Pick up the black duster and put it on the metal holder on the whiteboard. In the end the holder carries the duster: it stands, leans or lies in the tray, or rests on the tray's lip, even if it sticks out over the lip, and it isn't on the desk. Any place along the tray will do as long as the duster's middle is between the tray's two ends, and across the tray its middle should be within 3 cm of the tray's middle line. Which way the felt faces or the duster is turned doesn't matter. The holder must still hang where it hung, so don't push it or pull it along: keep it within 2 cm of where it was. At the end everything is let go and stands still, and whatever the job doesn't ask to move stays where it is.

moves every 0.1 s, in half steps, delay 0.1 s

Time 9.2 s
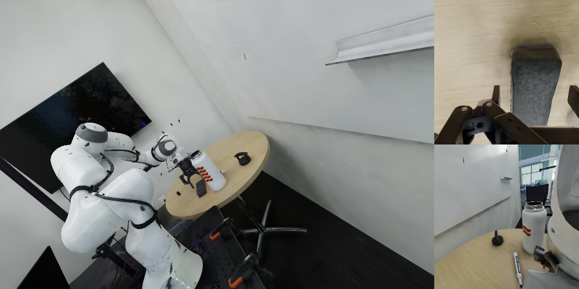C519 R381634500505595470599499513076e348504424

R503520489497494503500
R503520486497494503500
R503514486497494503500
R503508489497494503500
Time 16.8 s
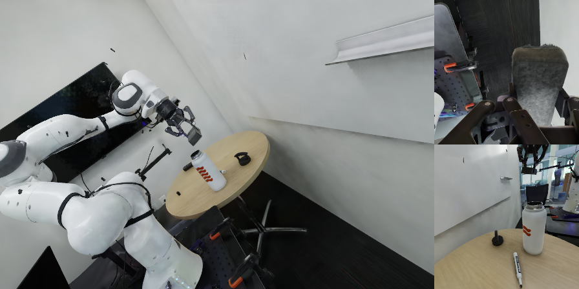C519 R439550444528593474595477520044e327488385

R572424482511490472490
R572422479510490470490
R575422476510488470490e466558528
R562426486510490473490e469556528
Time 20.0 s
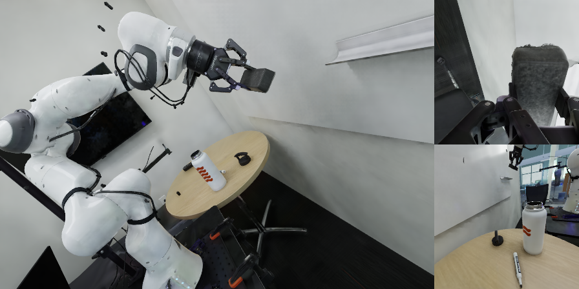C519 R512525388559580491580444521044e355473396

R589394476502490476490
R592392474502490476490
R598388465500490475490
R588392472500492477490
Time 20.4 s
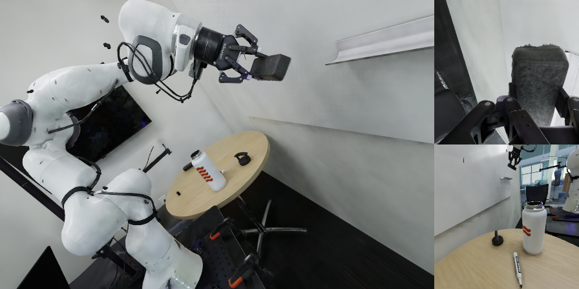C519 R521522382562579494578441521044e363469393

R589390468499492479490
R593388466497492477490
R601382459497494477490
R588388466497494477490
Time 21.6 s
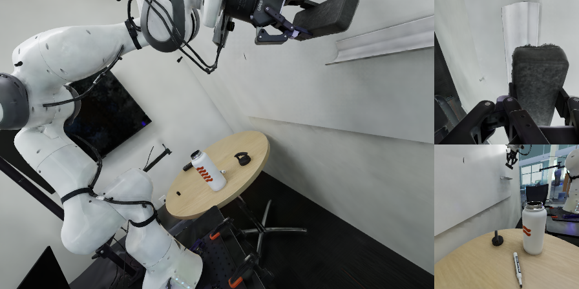C519 R548512363565576498575437521044e388461376

R554396486493498482490
R547398490493498482490
R538402496493498482490
R534402497494500483490
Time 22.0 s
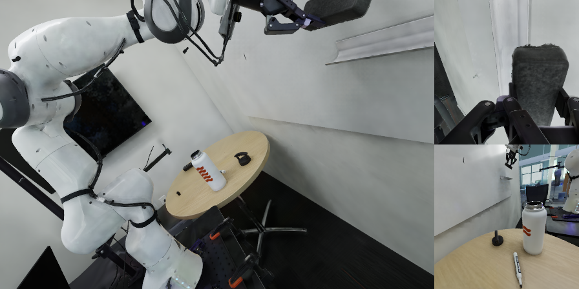C519 R552511360565576499574436522044e392461373

R534402497493500484490
R534402494492500483490
R534402494493500484490
R530406496494502483490
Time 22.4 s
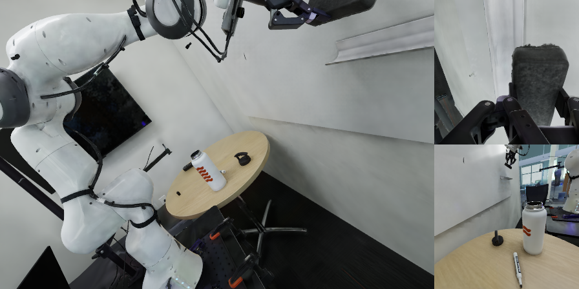C519 R554510359566575499574436523044e394461371

R524406499496502484490
R521408502496502484490
R518408504493502484490
R516408504493502484490
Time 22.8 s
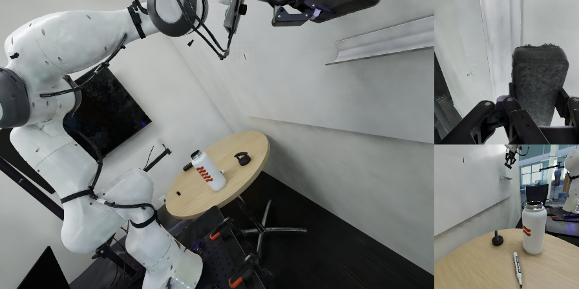C519 R555510358566575499573436523044e395461370

R516410504493502484490
R511420503496502487490
R504444501496502490490
R497472500
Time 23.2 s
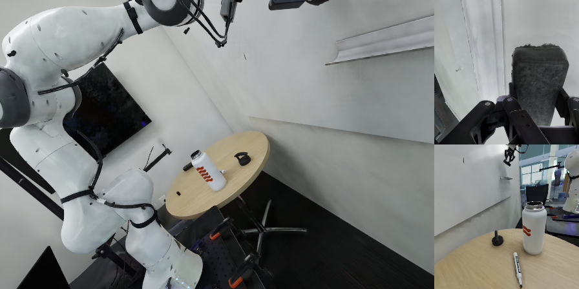C519 R558499359570571498569432524044e395461370

R494494497
R494504497
R496508496
R496510499
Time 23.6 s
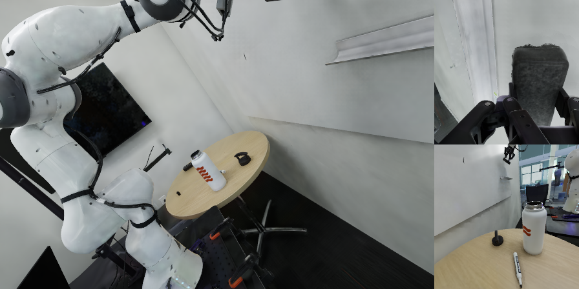C519 R558497359571570497569431524044e394461371

R496508499
R497506500
hold
hold
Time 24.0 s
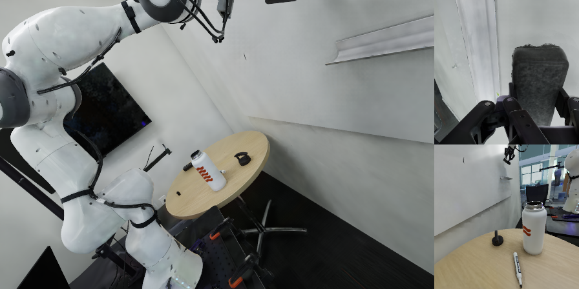C519 R557498359571571497569432524044e394461371

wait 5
R504512501
R506524503
R514552506
R521574510501498499490
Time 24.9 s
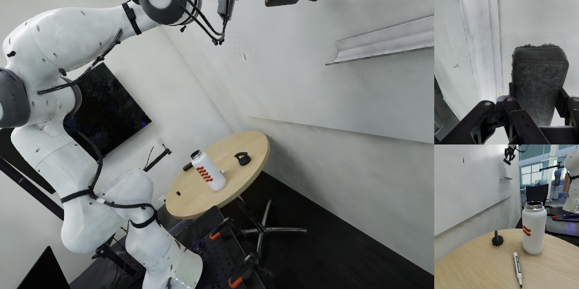C519 R557501359570571496570432524044e395461371

R523564511
R528572511
R532576510503496497490
R528562509
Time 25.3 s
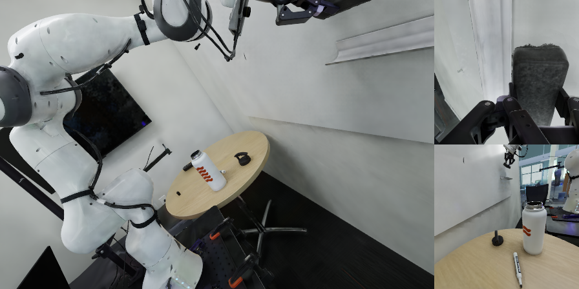C519 R559511360570571495570433525044e397461369

R530570510
R530570510
R528564509
R525560509504496499490
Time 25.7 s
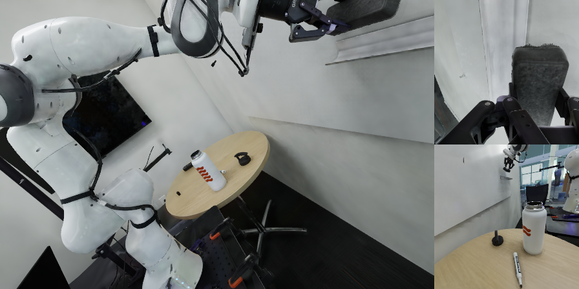C519 R561522361570571495569433526044e401461365

R523552506504496499490
R520544506
R518538507
R517532506
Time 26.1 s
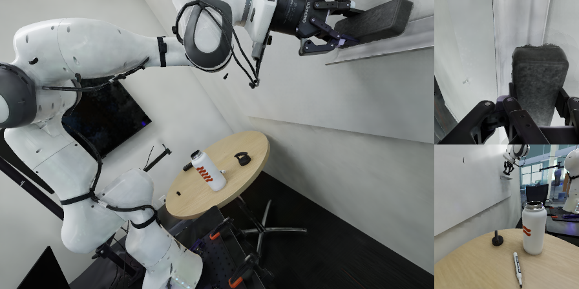C519 R562529361570571496569433526044e404462362

R514526506
R514524506
R513522504
R514524503
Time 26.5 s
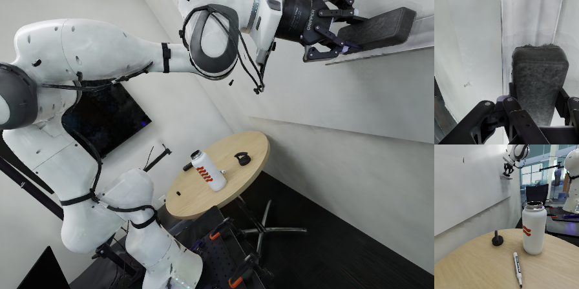C519 R563532362570571496569433526044e406462360

R513522501
R513516501
R511512503
R511506503
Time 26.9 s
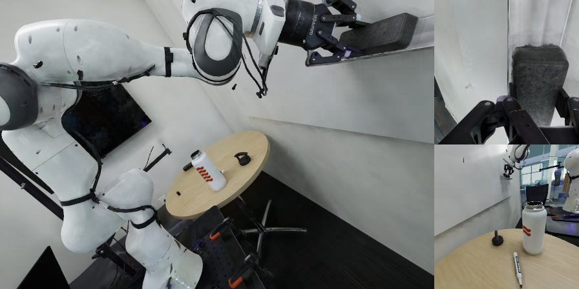C519 R563534362570571496569433526044e407463358

R510504504
R510504504
R510504504
R510506504
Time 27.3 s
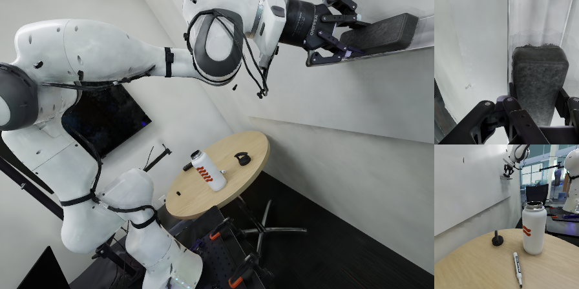C519 R563534362571571497569432526044e407463358

R508504503
R507502501
R506502503
R504500501
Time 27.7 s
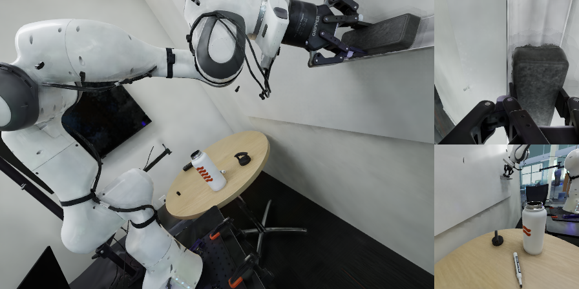C519 R564535362571570498568432526044e408463357

hold
hold
hold
hold
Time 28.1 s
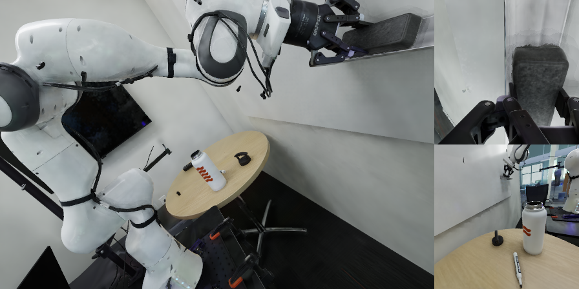C519 R564535362571570498568431525044e408463357

hold
hold
R497500500499500501523
R496498499499500501523
R496498499499500501523
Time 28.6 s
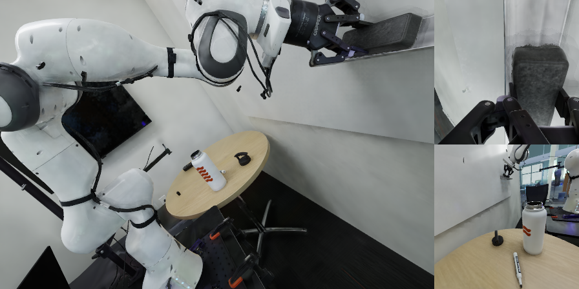C519 R565534362572570498568431525051e408463357

R493502499500500503515
R492502497500500503506
R493498499
R486488497
